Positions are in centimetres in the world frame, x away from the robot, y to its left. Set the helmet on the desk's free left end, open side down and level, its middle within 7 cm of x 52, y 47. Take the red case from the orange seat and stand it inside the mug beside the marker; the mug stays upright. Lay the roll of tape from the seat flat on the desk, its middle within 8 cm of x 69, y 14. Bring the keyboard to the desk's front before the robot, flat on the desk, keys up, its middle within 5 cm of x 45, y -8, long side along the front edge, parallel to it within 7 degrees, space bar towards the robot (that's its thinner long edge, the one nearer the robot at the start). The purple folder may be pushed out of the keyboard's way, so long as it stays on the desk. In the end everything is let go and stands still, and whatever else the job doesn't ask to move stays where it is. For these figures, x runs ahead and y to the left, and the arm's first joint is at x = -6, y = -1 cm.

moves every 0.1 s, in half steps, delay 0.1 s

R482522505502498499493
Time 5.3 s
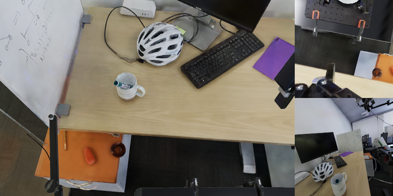C563 R564593295489595469403484484087e565535198

R464546511504498499493
R446566516507498498495
R447560512506498500500
R443562511506500500500
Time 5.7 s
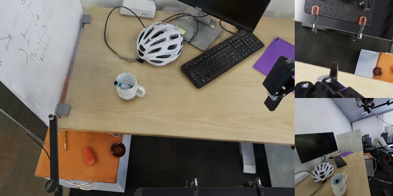C563 R561598296491595471403485482080e565535198

R439562512508500500500
R434568513511502499500
R444556507508502500500
R444558507508502500500
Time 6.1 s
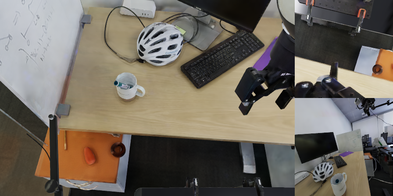C563 R553609299493596474403487479080e564535198

R442560509508502500500
R434568513510500501500
R446556508508502500500
R443558509506502500500
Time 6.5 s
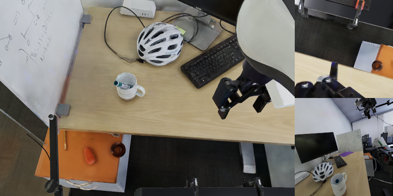C563 R545617301494597477403489477080e564535198

R442562513508502500500
R436570515508500500500
R445558510
R445560510506502500500
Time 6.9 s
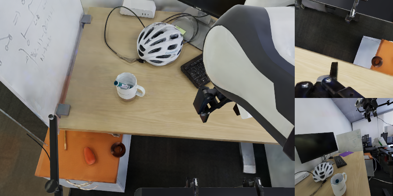C563 R539625303495598481404490475080e564535200

R442562513506502500500
R436568515508502500500
R445556510
R443558511504500499500
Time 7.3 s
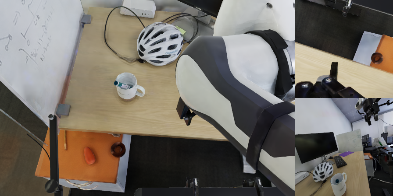C563 R530636305497599485404493474080e562533204

R442562513506500500500
R436570515506500500500
R445558510
R443560509504502501500
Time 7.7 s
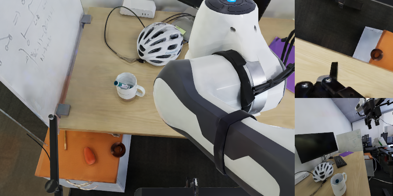C563 R523645308498599489404495472080e560532211

R442562513506502502500
R436570515508502500500
R445558510
R443562509504502499500
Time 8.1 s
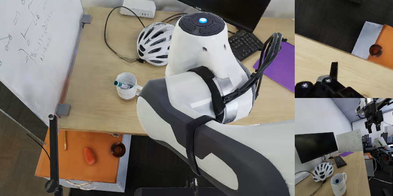C563 R516652310499600492404496471080e558531217

R444564513504500499500
R439570516507500498500
R451558513
R448560515505498497500
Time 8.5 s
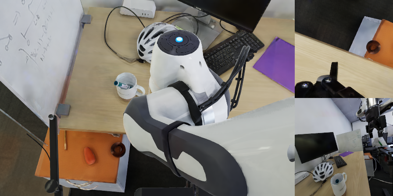C563 R507663311499600495405497470080e554531227

R445562520505498497500
R437566526507498496500
R446554522
R442560521505500497500
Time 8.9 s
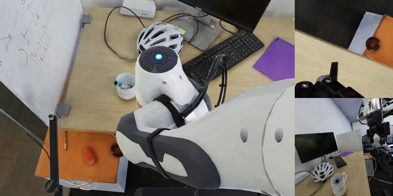C563 R501672313500600499405500468080e551532238

R440564523505498497500
R433572525507498498500
R443560519
R443566519504498499500
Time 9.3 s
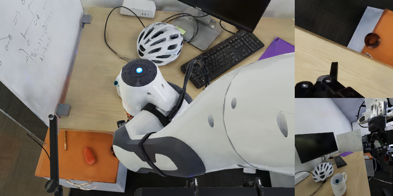C563 R494680315502600502406502467080e548534248

R444570522507498498500
R439576525509498496500
R449564519507498498500
R449570519505498497500
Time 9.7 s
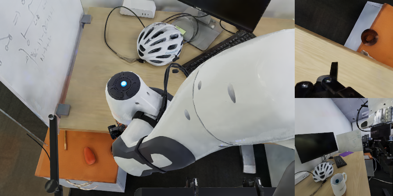C563 R487689316502600506406504465080e543539258

R450574521507498496500
R446582522509496496500
R453568518509496496500
R455574512509494496500
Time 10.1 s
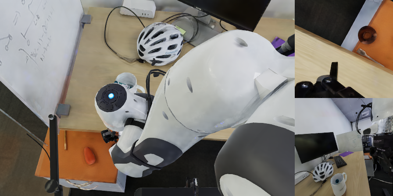C563 R479700317503600509407506463080e534547267

R457580511510494494500
R457588511512492495500
R464574511510494494500
R462578510511494497500
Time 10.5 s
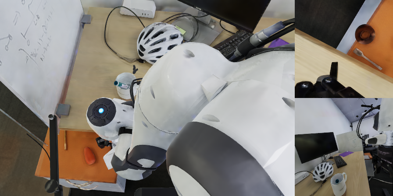C563 R475709317504599512409509460080e526553271

R460580510511494497500
R458588509513492497500
R464574509511494497500
R459576511511494499500
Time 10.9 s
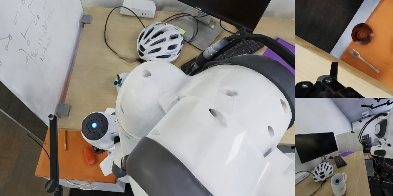C563 R470720316505599516410511457080e516561272

R452578516512496503500
R447584518512496503500
R456572517510496503500
R451576518509496505500
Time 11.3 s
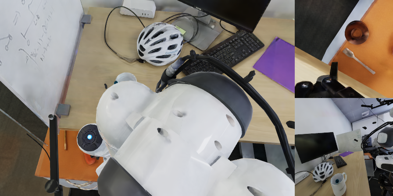C563 R463732316504598521411513455080e505572270

R445576520510498507500
R440582523510498509500
R449570519509498507500
R447572518509498507500
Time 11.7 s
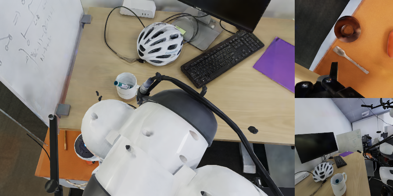C563 R457740316500597523411511455080e499581269

R442574521510500509500
R437578524509500511500
R445568520508500508500
R449566519506502508500
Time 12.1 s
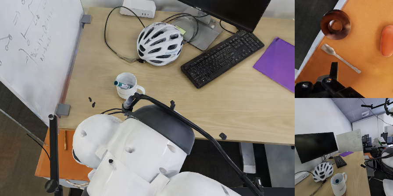C563 R449751318496596526412509454080e493593267

R453558518506502508500
R457550519506502508500
R464544517506502508500
R469538514507502506500
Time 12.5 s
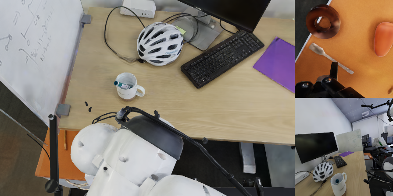C563 R444757319493596528411507454080e491602267

R473532513505502505500
R476528512505502505500
R478524511
R480524511
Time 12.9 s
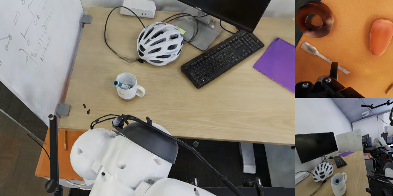C563 R440761319490595529411505454080e490608266

R483524510
R485520508
R490518507
R493514504
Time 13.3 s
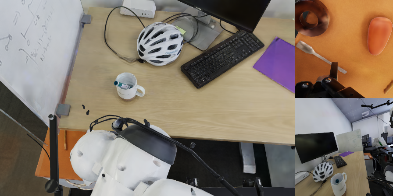C563 R438763320489595530411504454080e490610266

R495510505
R497510503
R499508504
R499508502
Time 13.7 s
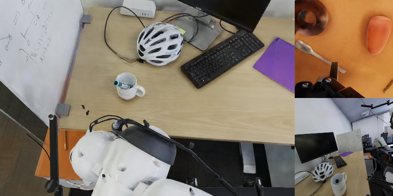C563 R438764321489595530411504454080e490611266

R499506502
R499504502
hold
hold
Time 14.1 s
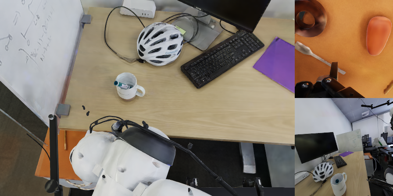C563 R437765321489595530411504455080e490612266

hold
hold
hold
hold
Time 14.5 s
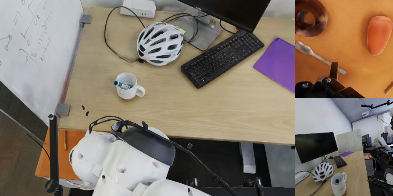C563 R437765321489595530411504455080e489613265

hold
R491526495501498498500
R482554491499494496500
R475568487499494496500
R467584483497492495500
R466590486497490495500
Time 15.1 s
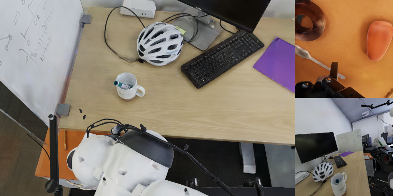C563 R436770319492595531411507455080e490617265

R472570496496490499500
R472566503498492501500
R475560508498492501500
R477556508498494499500
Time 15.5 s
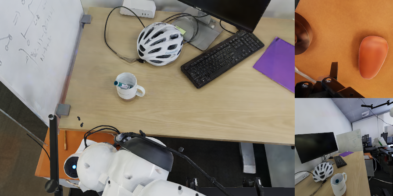C563 R433780317494595531412510453080e491628265

R480552505496494501500
R484546506498494501500
R487540509497496503500
R491534510
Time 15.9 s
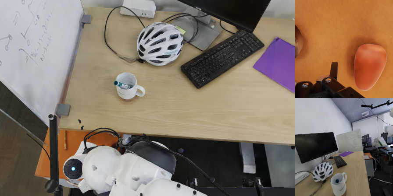C563 R431786316495595530413510452080e493635265

R493526509
R493524509
R494524507
R494524507
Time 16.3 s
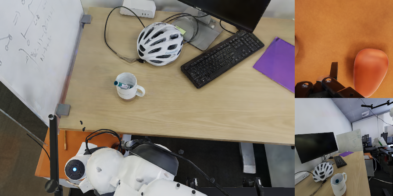C563 R431790317494595531413510452080e495639265

R496522505
R496516505
R496510505
R496506507
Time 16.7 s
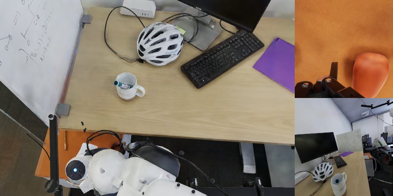C563 R431792317494595531413510452080e496643265

R498504506
R498504506498496499460
R501504504498496499460
R500504500498498499460
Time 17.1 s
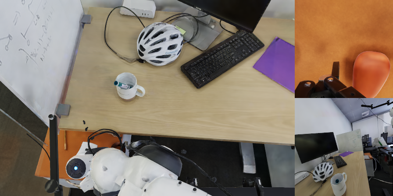C563 R430793318493595530413509451072e497644266

R499502498500500500460
R499500498500500500460
R501500498500500500460
R501498498500500500460
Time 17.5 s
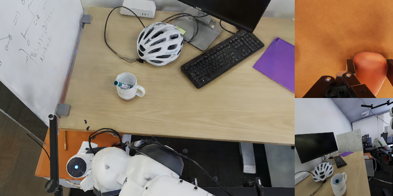C563 R430793318493595529414509450044e498644266

R501498498500500500460
R501498498500500500460
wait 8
R502470499
R506440500
R527408508501502502490
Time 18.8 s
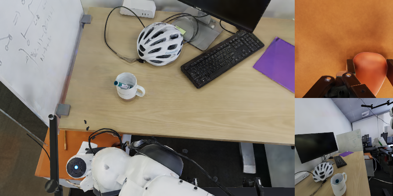C563 R430793317493595529414509450044e498644266

R551384516501506502490
R575366527501510504490
R591354530499514504490
R577386513498512501490
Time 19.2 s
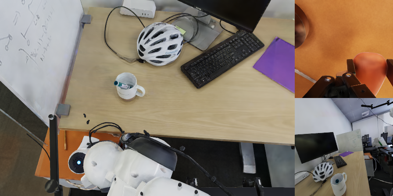C563 R432782321489595531414506450044e493632267

R559422496496508499490
R537456479
R522478475
R514486479
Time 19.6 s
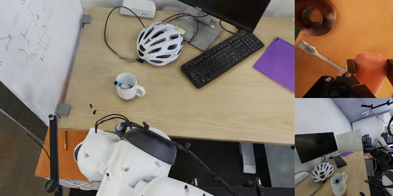C563 R440770325490595531411506454044e491618267

R510488486
R505486495
R502488501
R499492504
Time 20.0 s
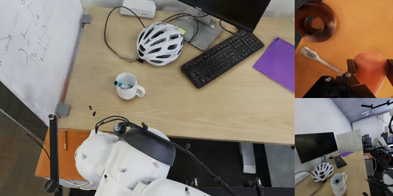C563 R441769322490595530411506454044e490616266

hold
hold
R500504500
R500504500
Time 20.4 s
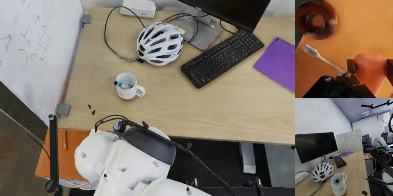C563 R441768323490595530411506454044e490614266

R498504499
R498504501
R498504501
R498504501
R498504501
R498504501
R521468477496512493490
R542434454490524485490
R563400430484536477490
R576370415479542471490
R564388433484532477490
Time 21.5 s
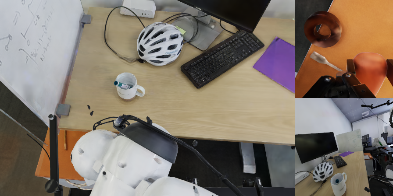C563 R444764319496596528408508461044e490609266

R573384433481534478490
R585384432479538478490
R594382439476546481490
R593374449475550485490
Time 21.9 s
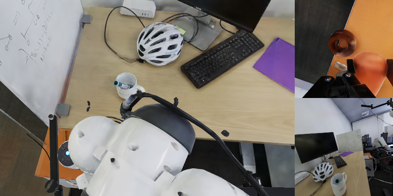C563 R453748310512597520403516479044e495588267

R590372467477550492490
R588376481478552496490
R583384492479552502490
R577392499478552504490
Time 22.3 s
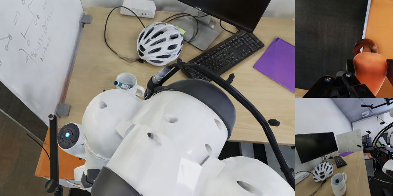C563 R462734308518598509402518500044e504574270

R571400505479550509490
R565404512480550511490
R560408517484548514490
R555412519483548516490
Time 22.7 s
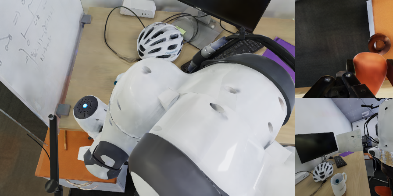C563 R471721312514599497404514526044e516562273

R552416521485548517490
R549418524484548518490
R547420526486548519490
R544422527488548521490
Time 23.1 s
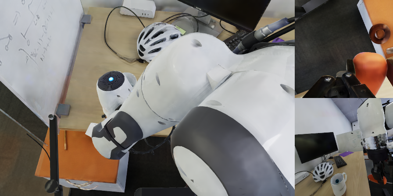C563 R478711319503599490413508549044e528555274

R540424528488546521490
R538426527489546524490
R536430527491546525490
R534434528491546526490
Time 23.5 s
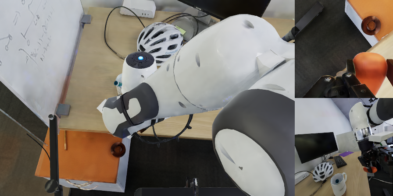C563 R485701327488598487431501572044e539549273

R532438528492546527490
R529442531494544528490
R527446530496544528490
R524448534500544529490
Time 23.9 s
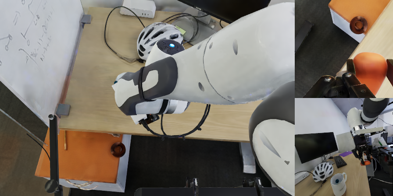C563 R490693333473596489450496587044e546546272

R520452533502546530490
R520456533502546530490
R518462532504546530490
R518464532506544531490
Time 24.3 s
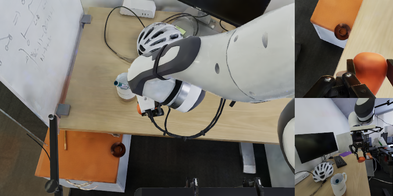C563 R493688339458591497474491596044e552544270

R518468532506544531490
R516472532506544531490
R514474533508544531490
R512478532510544532490
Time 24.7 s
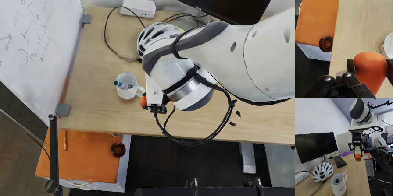C563 R496685344445583510498487599044e556543270

R509482534510544532490
R509488536510544532490
R508490538510544532490
R503490542509544534490
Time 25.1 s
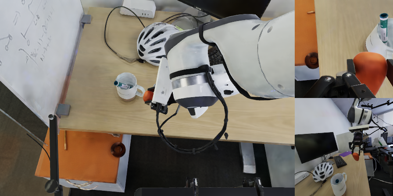C563 R499683347439575525520485597044e560543270

R502486546509542534490
R501486548510538530490
R504488545511534526490
R505488543510530524490
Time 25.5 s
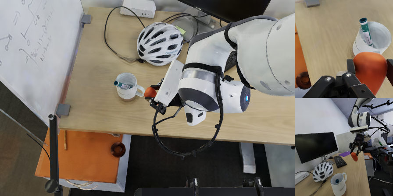C563 R500682351435564541543487589044e562544272

R504490538509530521490
R507490535509530521490
R506492531507526519490
R506494522507518512490
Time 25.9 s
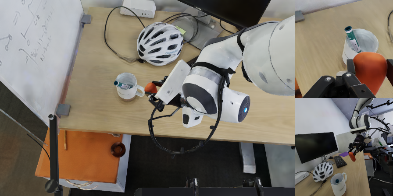C563 R500681355435557551556490582044e563545273

R505494518506512508490
R504494514505510505490
R504494514505508504490
R505494512505506504490
